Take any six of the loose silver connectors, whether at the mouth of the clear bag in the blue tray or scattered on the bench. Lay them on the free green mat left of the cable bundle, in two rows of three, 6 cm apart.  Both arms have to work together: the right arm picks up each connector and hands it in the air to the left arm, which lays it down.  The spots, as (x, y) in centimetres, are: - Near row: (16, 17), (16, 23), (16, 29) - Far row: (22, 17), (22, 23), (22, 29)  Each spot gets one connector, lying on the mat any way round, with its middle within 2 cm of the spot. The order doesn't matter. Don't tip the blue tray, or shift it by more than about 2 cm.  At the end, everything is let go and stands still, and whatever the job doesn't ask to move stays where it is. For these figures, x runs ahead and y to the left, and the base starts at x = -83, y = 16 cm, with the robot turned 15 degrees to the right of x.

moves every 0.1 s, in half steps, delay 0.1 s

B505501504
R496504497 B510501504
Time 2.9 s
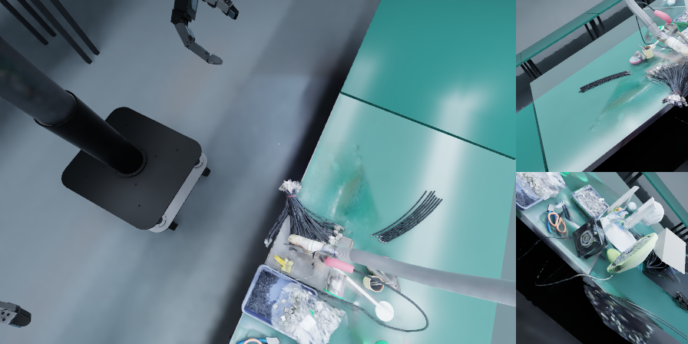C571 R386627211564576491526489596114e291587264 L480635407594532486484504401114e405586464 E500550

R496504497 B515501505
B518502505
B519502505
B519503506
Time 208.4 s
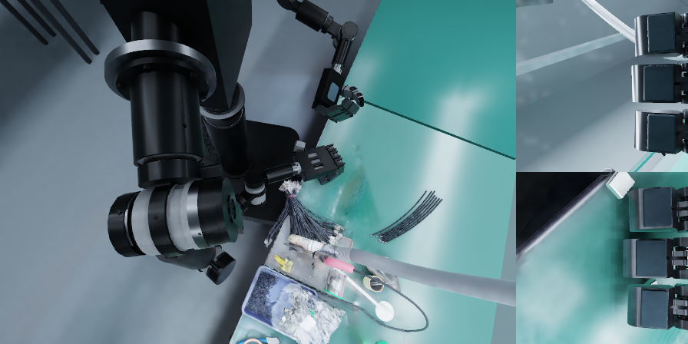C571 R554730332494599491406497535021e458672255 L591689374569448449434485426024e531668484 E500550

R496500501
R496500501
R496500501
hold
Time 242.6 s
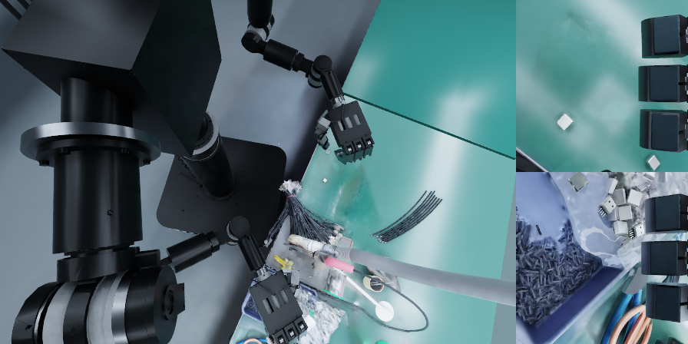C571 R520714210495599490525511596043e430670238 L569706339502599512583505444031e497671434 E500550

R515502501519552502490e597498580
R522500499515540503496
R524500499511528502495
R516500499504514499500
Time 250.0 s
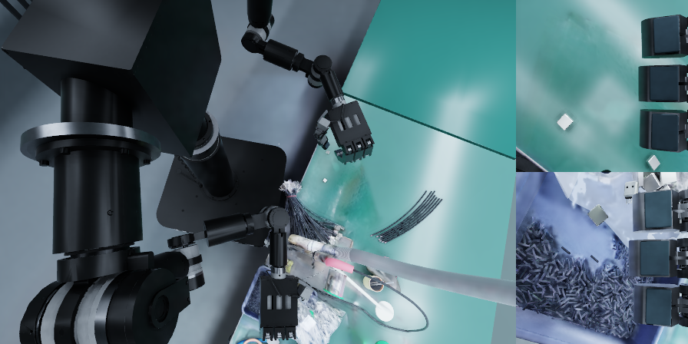C571 R520719213501599514564488576027e450668256 L569705339502599512583505444031e497671434 E500550

hold
R494508499497508505500
R485516499494514509500
R483522497492516510500
R483528497490518512500
R489526498494510509500
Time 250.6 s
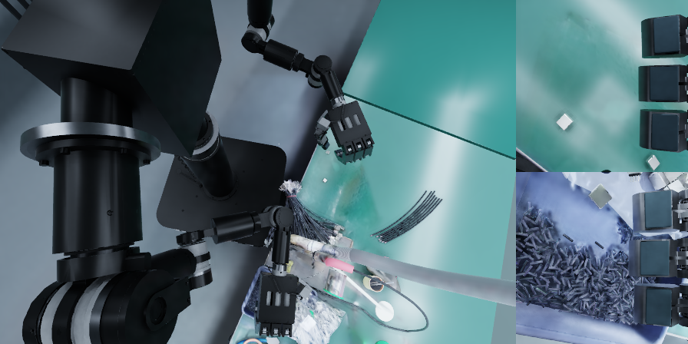C571 R516723212495599510572497569027e455667258 L569706339502599512583505444031e497671434 E500550

R500520500
R502514502
R500512500
R500510500
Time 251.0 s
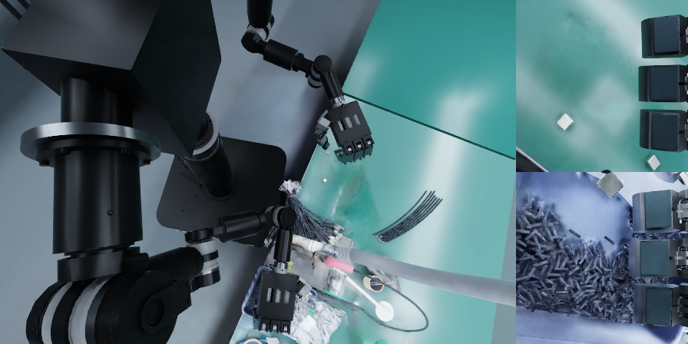C571 R516727212493599508574500567027e460666259 L569705339502599512583505444031e497671434 E500550

R500508500
hold
hold
hold
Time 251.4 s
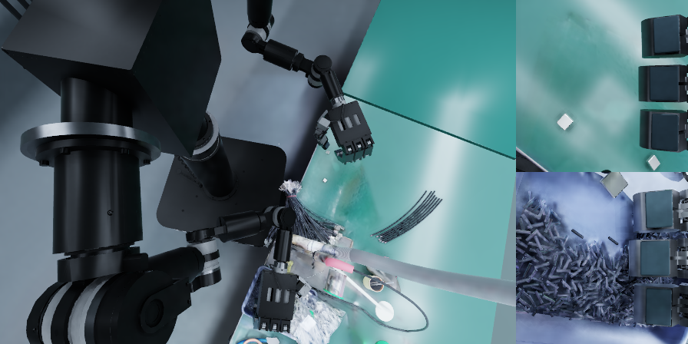C571 R516728212493599508574500567027e461666259 L569705339502599512583505444031e497671434 E500550

hold
R504498499502500498494
R505498497502502498494
R503500497
R502502498
R500506500
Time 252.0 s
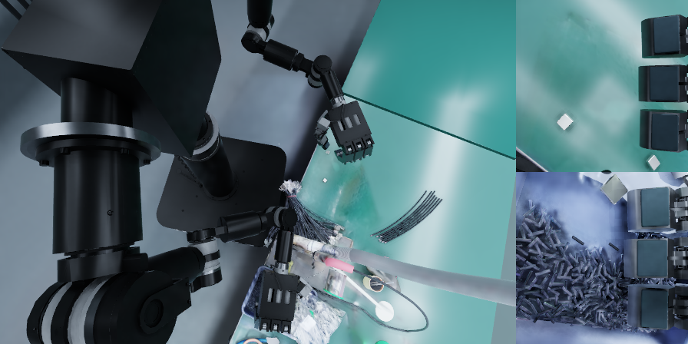C571 R517729212494599509574498567020e461666259 L569705339502599512583505444031e497671434 E500550

R498508500
hold
hold
hold
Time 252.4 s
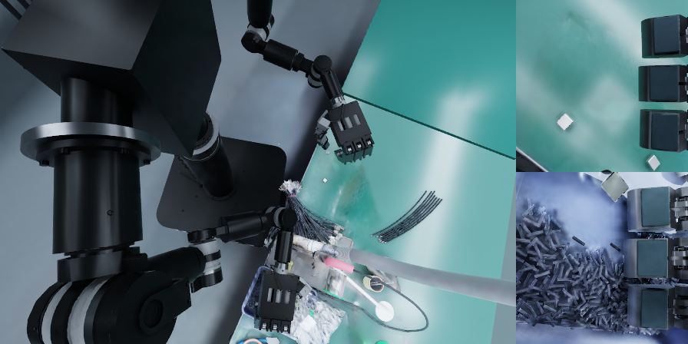C571 R517729212495599509575498567020e462666259 L569705339502599512583505444031e497671434 E500550

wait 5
R500498500500498502491
R498498500498498502491
hold
hold
hold
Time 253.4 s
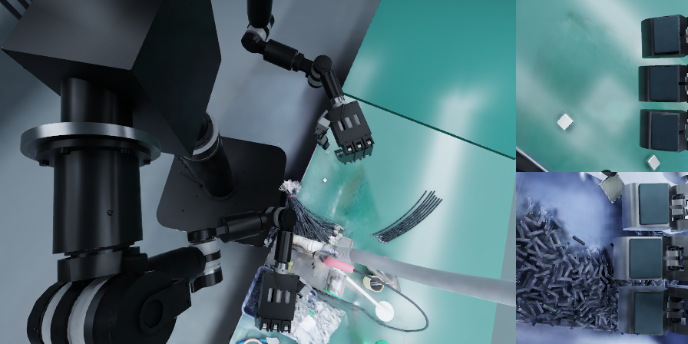C571 R517730212494599509574499567008e462666259 L569705339502599512583505444031e497671434 E500550

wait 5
R500494500
R502488500
R502486498502500500520
R500488498502500500520
R500494500
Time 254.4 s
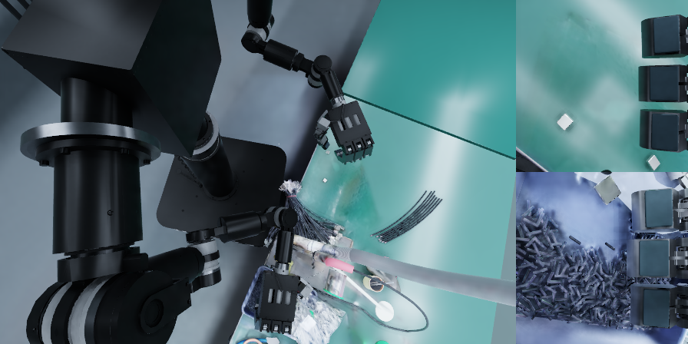C571 R517727212494599509574499567026e461666258 L569705339502599512583505444031e497671434 E500550

R500496500
hold
hold
hold
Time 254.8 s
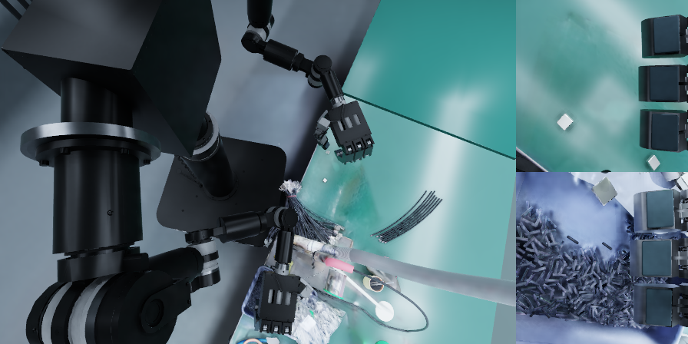C571 R517727212494599509574498567027e461666258 L569705339502599512583505444031e497671434 E500550

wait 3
R497500503503514497495
R495500503507528492495
R498504502505518495500
R498506502
R500506502
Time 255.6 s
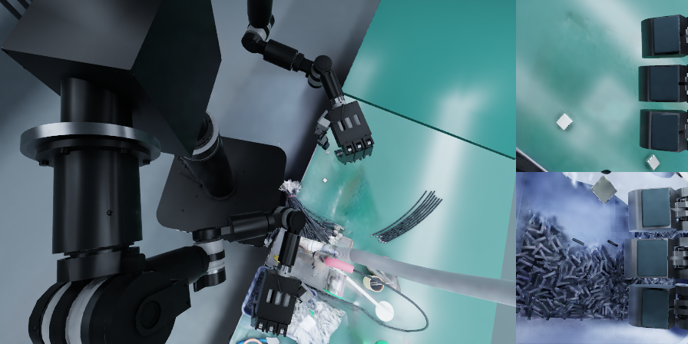C571 R516727212498599512582494557021e465665259 L569705339502599512583505444031e497671434 E500550

R500508500
R500506500
R500504500
hold
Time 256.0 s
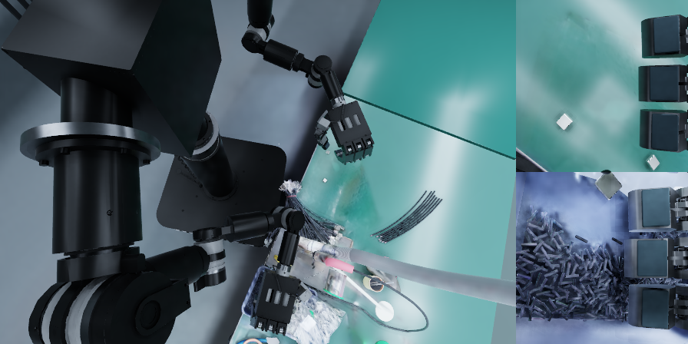C571 R515728212498599513582495557021e465665259 L569705339502599512583505444031e497671434 E500550

hold
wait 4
R504496501500486500508
R509494502500472500508
R504498501500482498500
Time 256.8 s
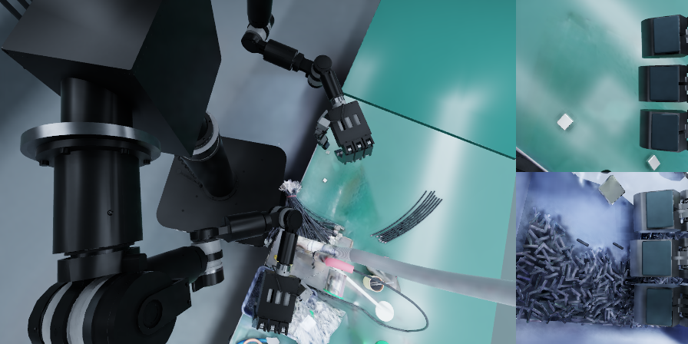C571 R517728213497599513577494563027e463666259 L569705339502599512583505444031e497671434 E500550

hold
R500500500500500500491
R500500500500500500491
R500504500
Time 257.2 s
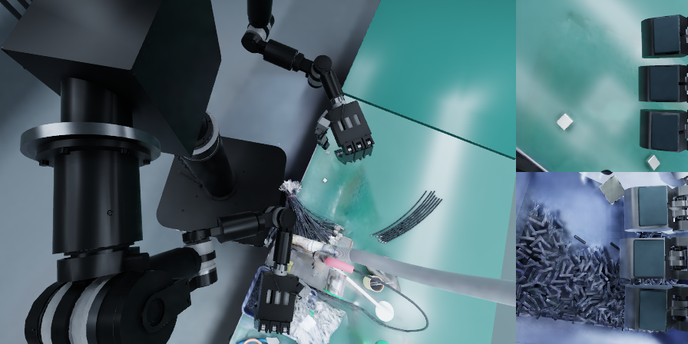C571 R517728213497599512574494567017e458667258 L569705339502599512583505444031e497671434 E500550

R500506500
hold
hold
hold
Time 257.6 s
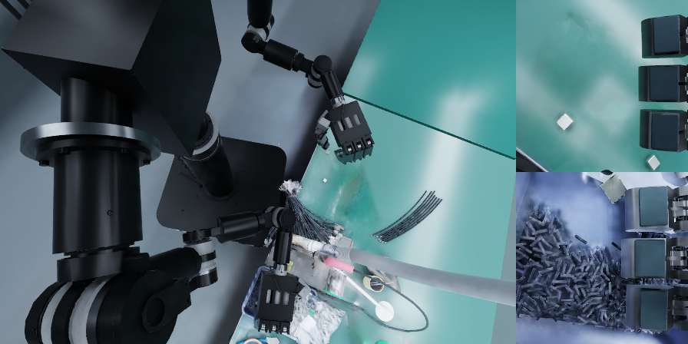C571 R517728213497599512574494567017e459667258 L569705339502599512583505444031e497671434 E500550

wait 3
R498500498
R495500497500502502500
R498502498
R500504500
R500504500
hold
